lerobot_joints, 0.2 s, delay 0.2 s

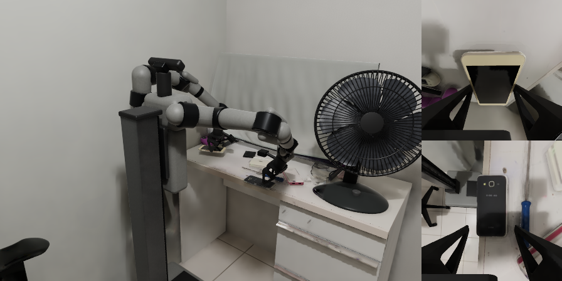R joints 13 102 0 -122 22 -4 -57, 350 -296 40, -3 44 -90, 100 7 0, 89. L joints -84 3 -113 -55 59 48 -40, 461 140 50, -8 20 -98, -93 -35 1, 78. Camera -835 -954 715, 71 61 -34, 65 -76 0
{"right_j1.pos": 13.2, "right_j2.pos": 101.7, "right_j3.pos": 0.3, "right_j4.pos": -122.2, "right_j5.pos": 22.0, "right_j6.pos": -4.4, "right_j7.pos": -57.2, "right_grip.pos": 98, "left_j1.pos": -84.4, "left_j2.pos": 3.0, "left_j3.pos": -113.1, "left_j4.pos": -54.8, "left_j5.pos": 59.4, "left_j6.pos": 47.6, "left_j7.pos": -40.3, "left_grip.pos": 87}

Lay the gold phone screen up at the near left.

{"right_j1.pos": 14.0, "right_j2.pos": 100.5, "right_j3.pos": 0.9, "right_j4.pos": -122.5, "right_j5.pos": 20.7, "right_j6.pos": -3.2, "right_j7.pos": -57.1, "right_grip.pos": 100, "left_j1.pos": -82.3, "left_j2.pos": 2.1, "left_j3.pos": -113.1, "left_j4.pos": -53.4, "left_j5.pos": 58.7, "left_j6.pos": 47.6, "left_j7.pos": -39.5, "left_grip.pos": 75}
